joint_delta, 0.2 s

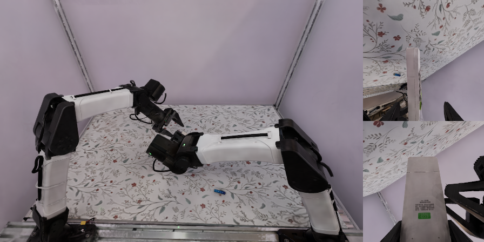R joints 71 122 96 -37 65 -89, 295 -1 169, 92 -11 -36, 29 84 46, 54. L joints -34 119 102 -46 39 -92, 344 34 161, -6 -71 -70, 75 -50 44, 54. Camera -175 -5 653, 76 3 -65, 3 -100 -2

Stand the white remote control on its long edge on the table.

R500500500500500500476 L489533499521496493499
